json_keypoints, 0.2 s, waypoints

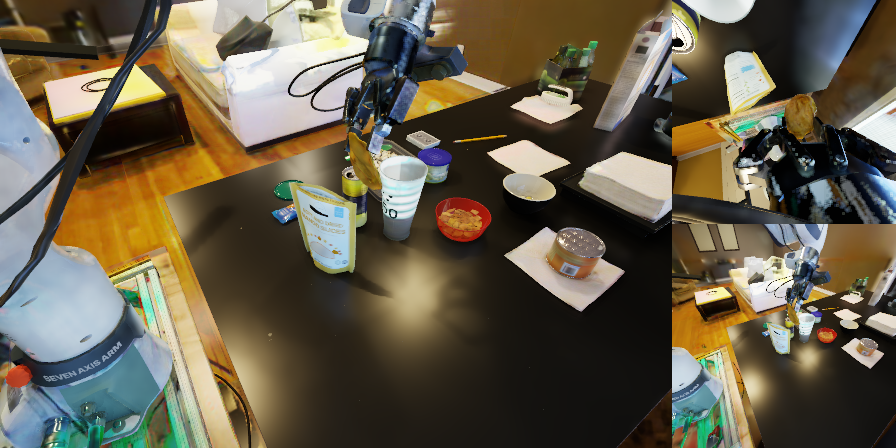R 432 -5 296, -57 -34 -75, 7 -93 37, 51. Camera 149 -399 559, 38 65 -65, 85 -52 -2
{"arm": {"points": [500.2, 36.2, 386.2, 429.4, 28.2, 283.3, 434.2, -37.5, 309.6]}}

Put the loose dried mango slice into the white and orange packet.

{"arm": {"points": [486.0, 69.4, 383.5, 408.0, 46.7, 293.8, 416.2, 17.3, 299.4]}}
